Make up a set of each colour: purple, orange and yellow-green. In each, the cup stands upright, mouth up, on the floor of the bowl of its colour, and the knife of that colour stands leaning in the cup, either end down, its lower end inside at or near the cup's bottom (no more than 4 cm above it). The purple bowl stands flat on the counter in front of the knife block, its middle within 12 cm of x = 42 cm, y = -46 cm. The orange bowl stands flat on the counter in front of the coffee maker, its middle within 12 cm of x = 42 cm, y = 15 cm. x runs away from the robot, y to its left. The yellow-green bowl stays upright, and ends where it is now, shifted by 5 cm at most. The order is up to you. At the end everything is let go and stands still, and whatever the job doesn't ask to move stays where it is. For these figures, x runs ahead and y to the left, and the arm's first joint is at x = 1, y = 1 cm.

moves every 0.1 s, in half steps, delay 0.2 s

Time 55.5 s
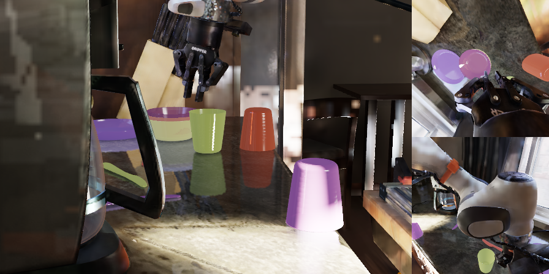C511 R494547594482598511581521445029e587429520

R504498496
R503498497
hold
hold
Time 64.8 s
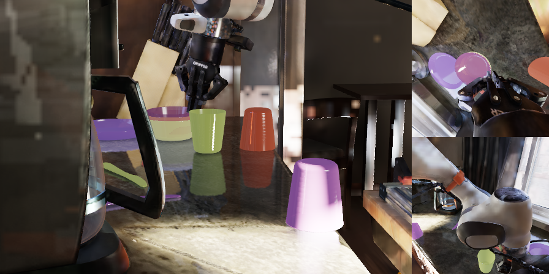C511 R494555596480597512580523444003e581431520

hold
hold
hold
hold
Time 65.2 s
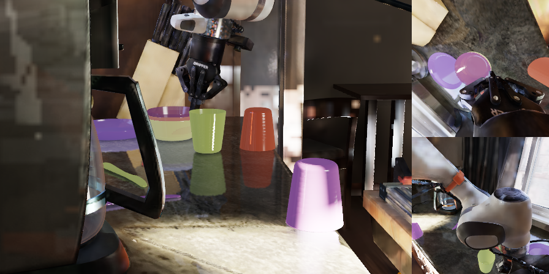C511 R495555596481597513580523445002e582431520

hold
hold
R500492500
R499482501
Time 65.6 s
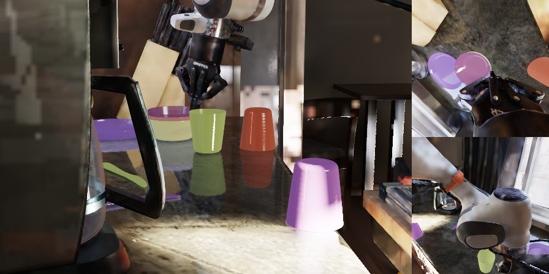C511 R495555595481597513580523444002e582431520

R500462500
R500444500
R500422497
R500406497
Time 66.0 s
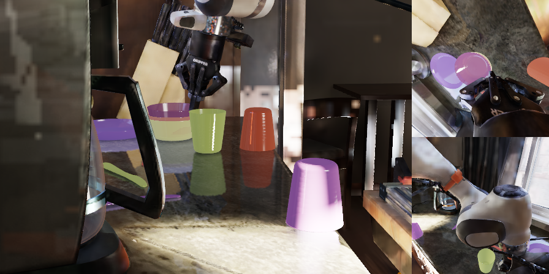C511 R495552596481597514580524445002e585430520

R497426497
R497452497
R499480499
R497496500
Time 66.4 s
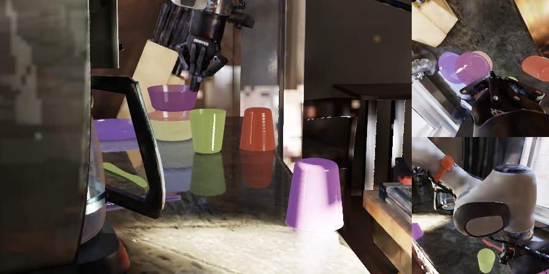C511 R495540596480597514579524444002e591428520

R496502502
R496502502
R494500503
R495500506
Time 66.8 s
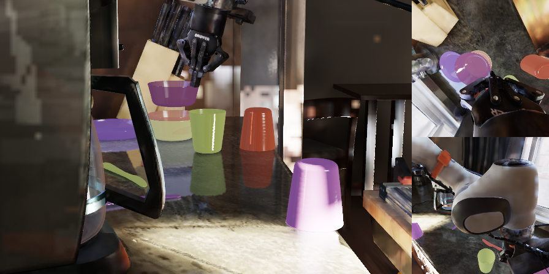C511 R495540595480597513580524444002e593427520

R495500506
R496502507
R497502506
R497504506
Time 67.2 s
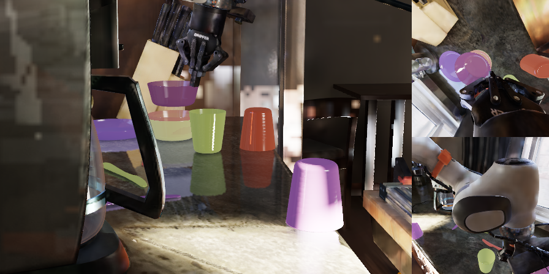C511 R495539595480597513580523444002e592427520

hold
hold
hold
hold
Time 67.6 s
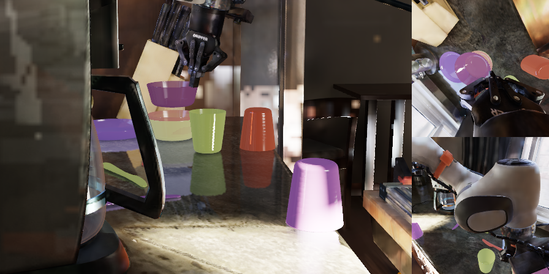C511 R494540596481597513580523444002e591428520

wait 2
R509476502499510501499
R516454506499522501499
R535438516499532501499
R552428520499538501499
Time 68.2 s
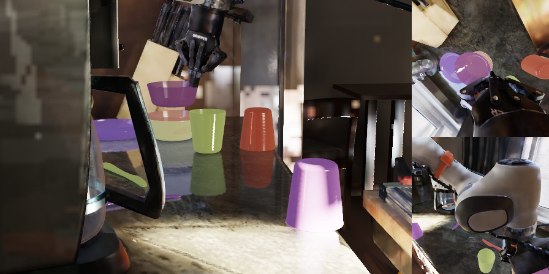C511 R495539597482597514577523441002e592427521

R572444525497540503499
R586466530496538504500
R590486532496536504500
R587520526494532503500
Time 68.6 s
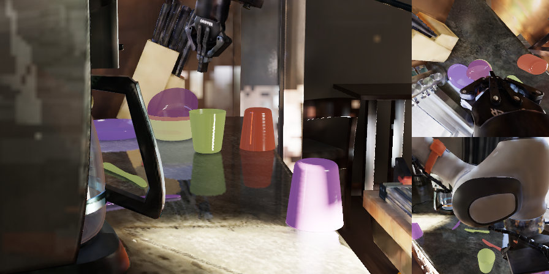C511 R502530603486597518564523426000e598426521

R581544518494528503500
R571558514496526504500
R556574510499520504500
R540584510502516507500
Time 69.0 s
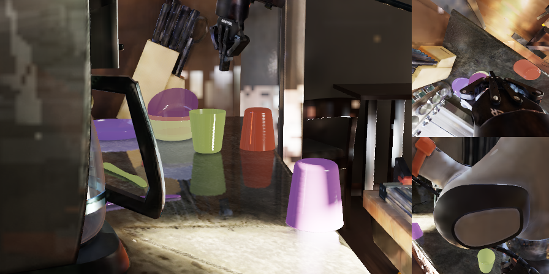C511 R515534609490598517550520416000e602425523

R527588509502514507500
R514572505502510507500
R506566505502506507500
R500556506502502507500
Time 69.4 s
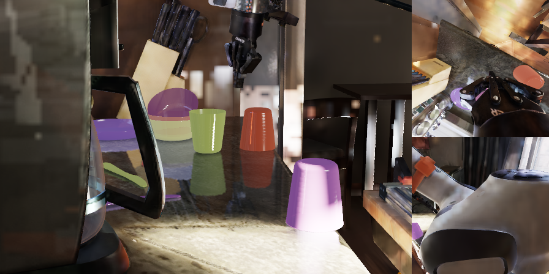C511 R521545610491598517543520412000e600426523

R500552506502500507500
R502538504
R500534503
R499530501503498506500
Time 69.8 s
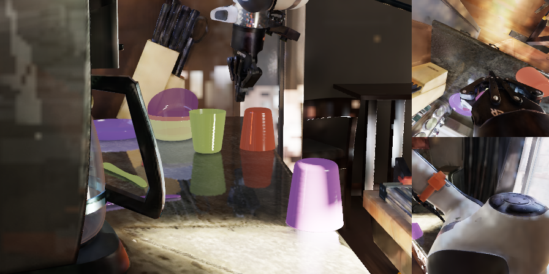C511 R521552611490598517541520411000e594427524

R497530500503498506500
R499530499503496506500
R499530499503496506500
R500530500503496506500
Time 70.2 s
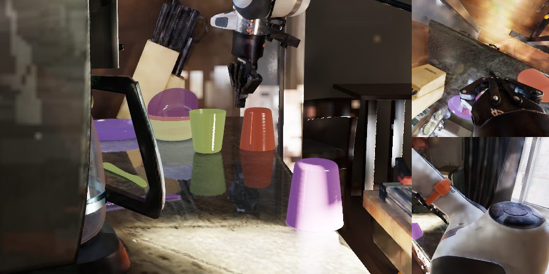C511 R521555611491598518540520411000e591428524

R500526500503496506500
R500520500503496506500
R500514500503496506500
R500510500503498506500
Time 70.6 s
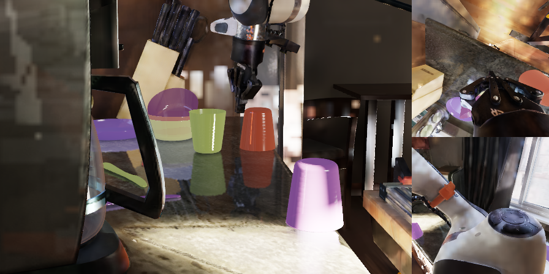C511 R521557611491598518540520411000e589429524

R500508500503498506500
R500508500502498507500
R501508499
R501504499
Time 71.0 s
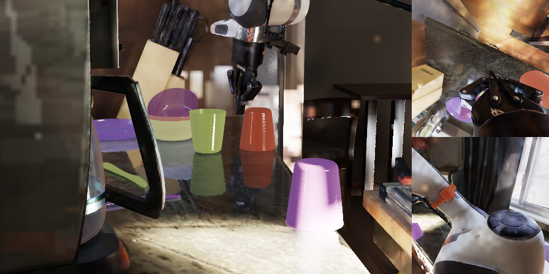C511 R521558611489598518540521411000e588429524

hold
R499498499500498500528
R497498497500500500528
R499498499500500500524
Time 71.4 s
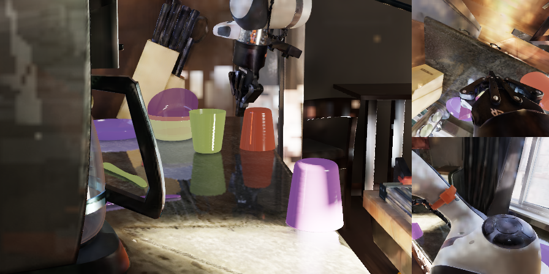C511 R521559611488598518541522411004e588429524

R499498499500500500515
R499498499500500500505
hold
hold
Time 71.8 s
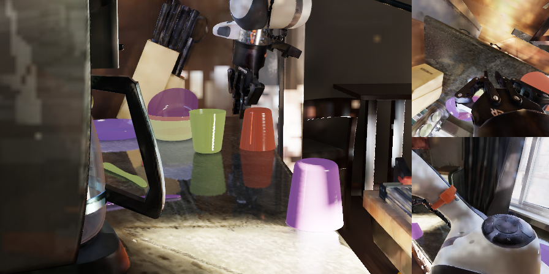C511 R521559611488598518541522412029e589429524

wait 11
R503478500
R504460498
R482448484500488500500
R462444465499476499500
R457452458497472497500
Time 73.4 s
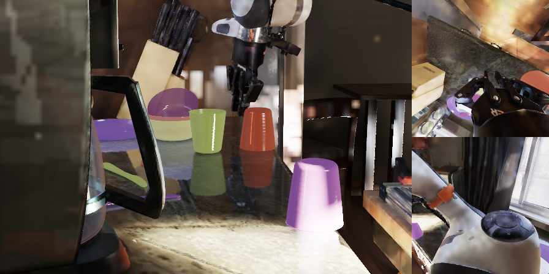C511 R520555611487597520542524413029e591428524

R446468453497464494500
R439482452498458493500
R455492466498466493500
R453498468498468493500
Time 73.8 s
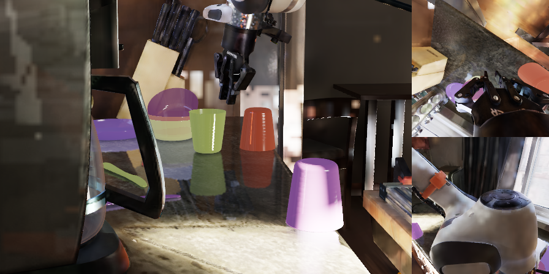C511 R511549605483597518555525420029e594427522

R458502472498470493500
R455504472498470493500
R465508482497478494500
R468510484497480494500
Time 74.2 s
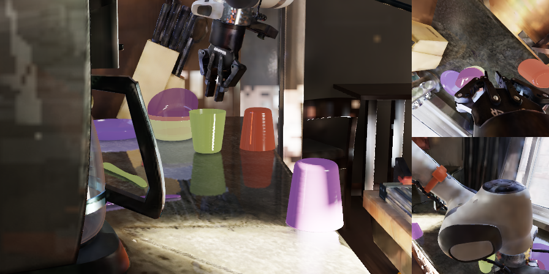C511 R504547600481597517567526430029e594427522

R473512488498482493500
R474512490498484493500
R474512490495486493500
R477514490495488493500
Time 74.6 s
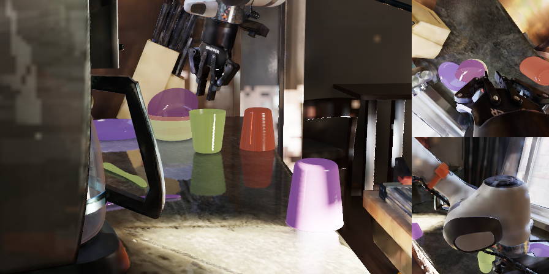C511 R500546597480597516573526437029e592427521

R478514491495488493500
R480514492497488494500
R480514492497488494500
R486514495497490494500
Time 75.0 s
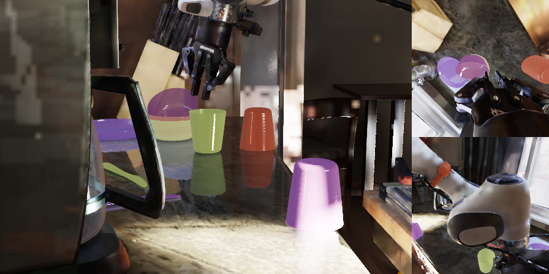C511 R497546596479597515576526440029e591428521

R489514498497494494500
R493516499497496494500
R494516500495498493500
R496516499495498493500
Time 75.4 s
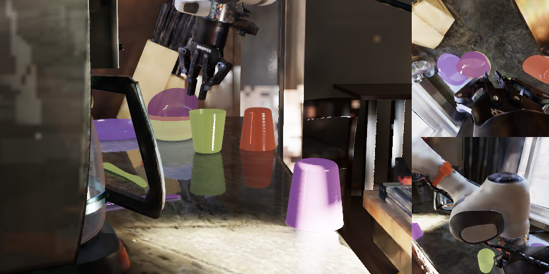C511 R496546595479597515578526443029e590428521

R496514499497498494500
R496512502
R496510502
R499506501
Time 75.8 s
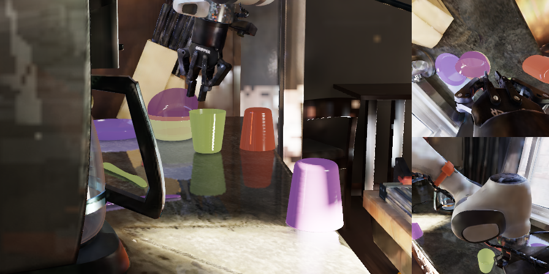C511 R496547595481597514579524443029e589428521

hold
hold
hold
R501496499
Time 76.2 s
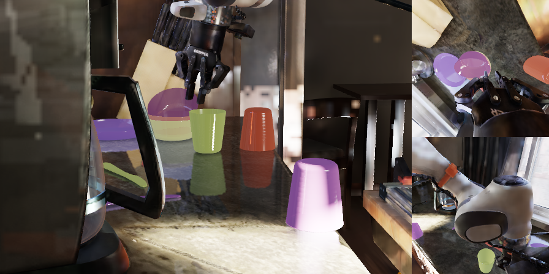C511 R495548595482597514579523443029e587429521

R501498499
R501498499
R501498499
R501498499
R501498499
R501498499
R504492501503490494500
R506488503508480486500
R506482505515468478500
R506480511522460474500
R505478513526458472500
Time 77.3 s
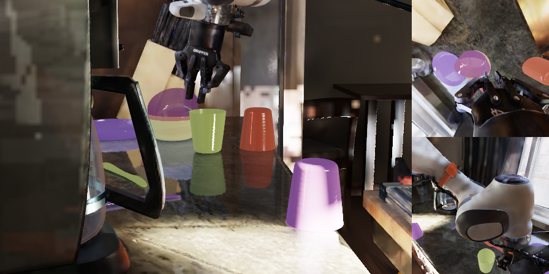C511 R495547595485598514584520450029e587429520

R508480515529456472500
R508480518530456473500
R511482521532456475500
R511486524534456477500
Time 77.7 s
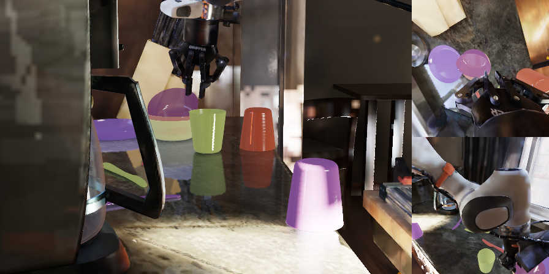C511 R496545597493597524595514471029e587429520

R512492525536458479500
R511500521539458481500
R509508517538458486500
R502522515535460491500
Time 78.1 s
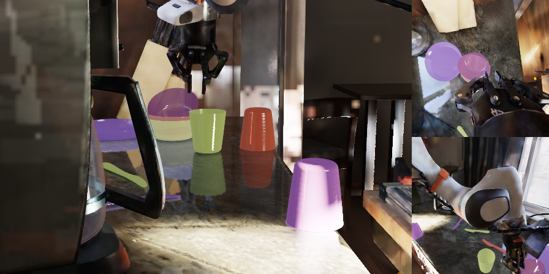C511 R497543601499592539600504494029e586429519

R498534514532462497500
R496538513521474501500
R493542510513484504500
R489540509507490504500
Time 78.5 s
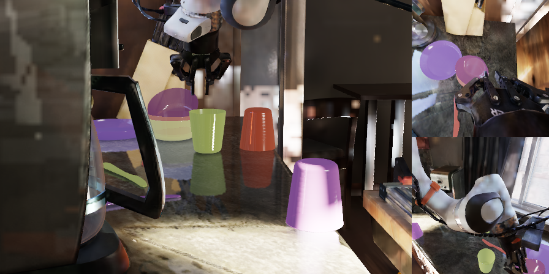C511 R498545605496584554599497512029e586429519

R486536512504494504500
R488528508504496504500
R486520506503496506500
R485512505503496506500
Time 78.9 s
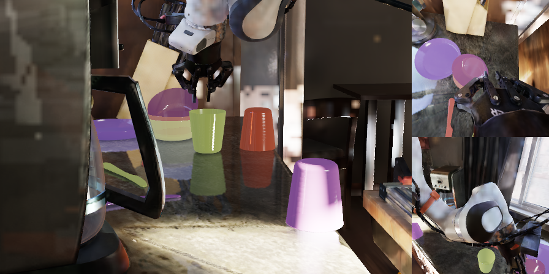C511 R499549606495584555599496514029e583430519

R486508503503496506500
R486508503503496506500
R486508503503496506500
R490508505503498506500
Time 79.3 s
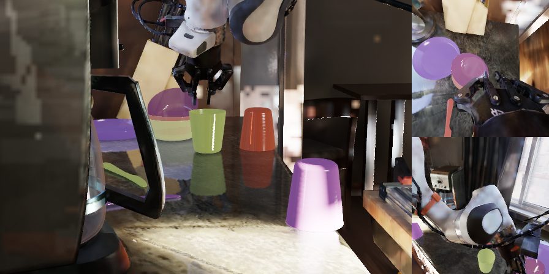C511 R498550607494584555599497515029e582431519

R494506503
R497504503
hold
R500498500500500500472
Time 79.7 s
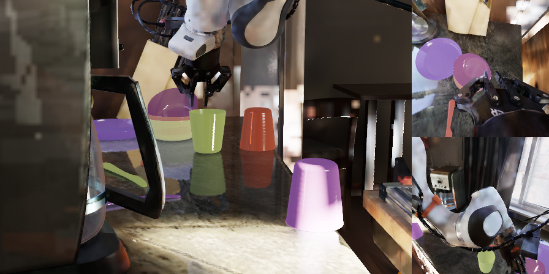C511 R497551607492583556599499516029e581431519

R500498500500500500472
R500498500500500500476
R500498500500500500486
hold
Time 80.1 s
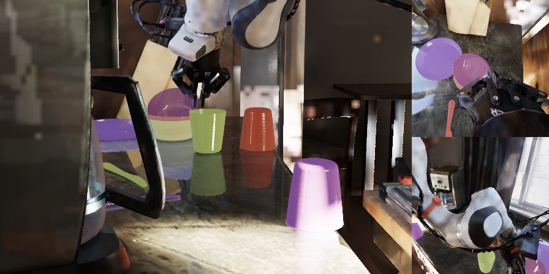C511 R497551607492583556599499516005e581432519

hold
hold
hold
hold
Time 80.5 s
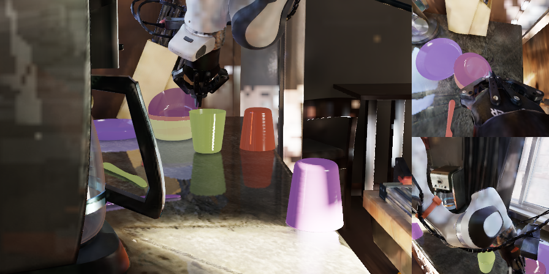C511 R497551607492583556599499516002e581431519

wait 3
R501488499
R501476499
R501458499
R504440498
R510424495
R511414491
R512434487
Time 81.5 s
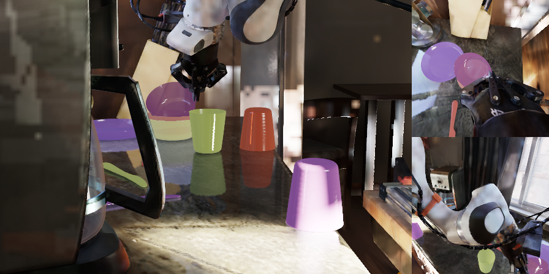C511 R495545609491582557599501515002e584430520

R512460481497498494498
R510484480497498494498
R510498480495498493498
R510502480495498493498
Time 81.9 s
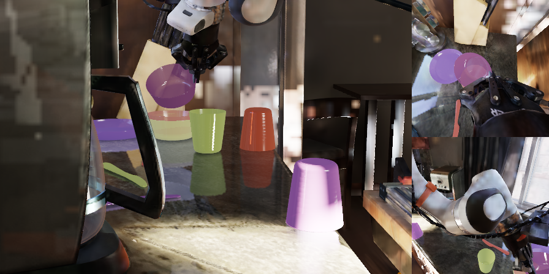C511 R496537610490582557599501515002e589428520

R510502480495498493498
R509500481497500494498
R506500484
R505500488
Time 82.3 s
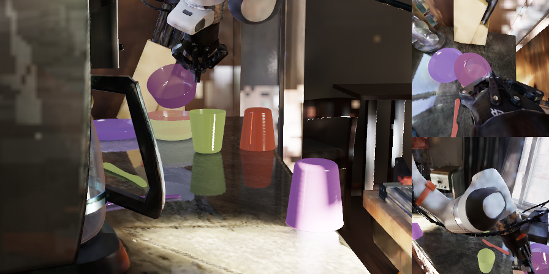C511 R496537608492582557599498516002e590428520

R504502493
hold
hold
hold
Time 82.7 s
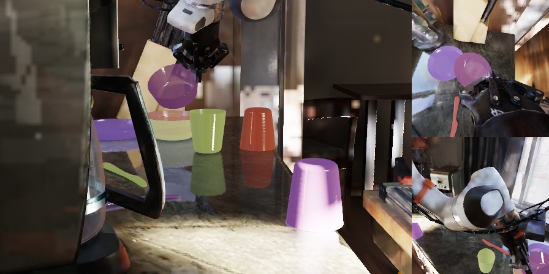C511 R497537607493582556599498516002e591428520

hold
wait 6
R502490504499512501498
R507482504499526501498
R514472508499542501498
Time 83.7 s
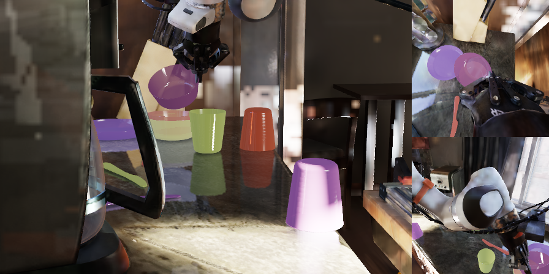C511 R497537607493583555599498515002e591428519

R517464508497550503498
R524464509496556504498
R530468511497558506498
R536476514496558507498
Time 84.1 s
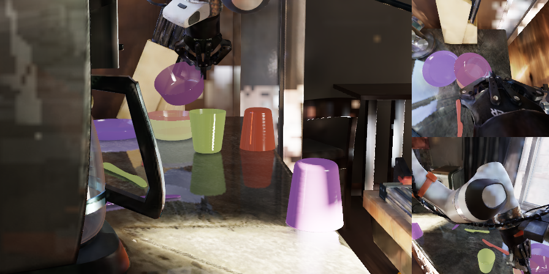C511 R501534607505585553600498494002e591428519

R539484517495558509498
R542494519492558512498
R548502525492558514498
R549512529492558517498
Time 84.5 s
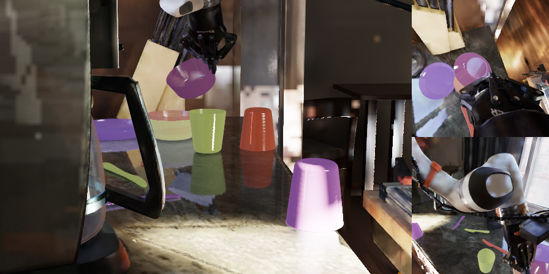C511 R508532607516588545594500467002e591428519

R549520529494558519498
R545532528492556523498
R543542524493554526498
R538556521493550531498
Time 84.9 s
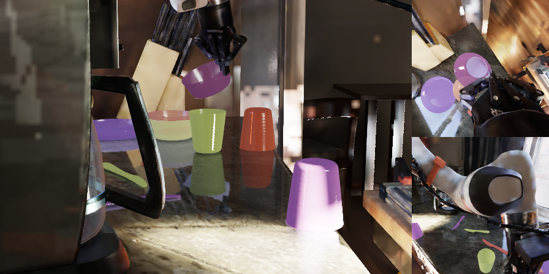C511 R515534609519592535581505442002e592428521

R531564523495546538498
R525572520495540544498
R521574519496536548498
R516572515498528547498
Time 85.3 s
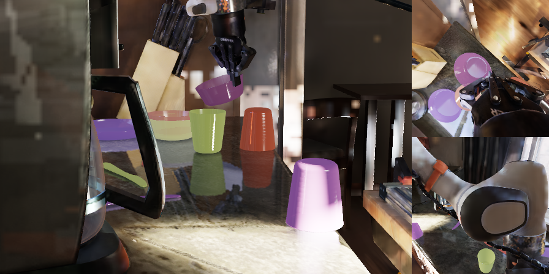C511 R520543610511596525565512425002e593427522

R510562512499520540498
R508550512501512531498
R505540515504506520498
R501534517506504511498
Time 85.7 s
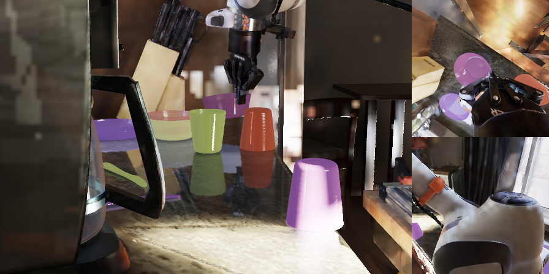C511 R522553610494598520552521417002e593428523

R498532520507502507498
R497530521507502504498
R498528523507500501498
R500526524507500501498
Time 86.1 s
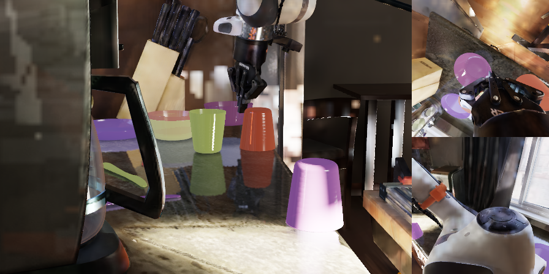C511 R522557609489597520549523416002e592428524

R501526525507500501498
R501520525507500501498
R502516524507502501498
R502510524507502501498
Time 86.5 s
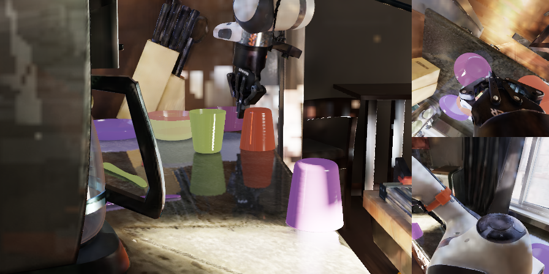C511 R522560609489597520550523416002e589429524

R501506523507500501498
R501504523507500501498
R501504523507500501498
R502506518507502501498
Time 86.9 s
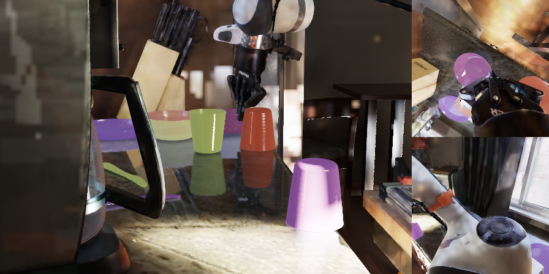C511 R522561610489597520550523416002e588429524

R502506513
R500504506
R499502501501500499526
R499498499500500500526
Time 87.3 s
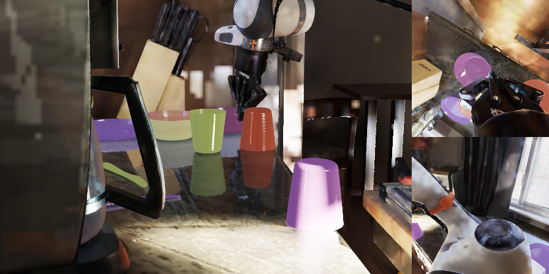C511 R522562612488597523549526417002e587430525

R499496499500500500523
R500496500500500500513
hold
hold
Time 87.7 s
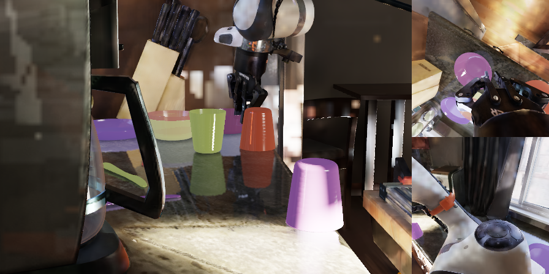C511 R522562612488597523549526417029e587430525

hold
hold
hold
hold
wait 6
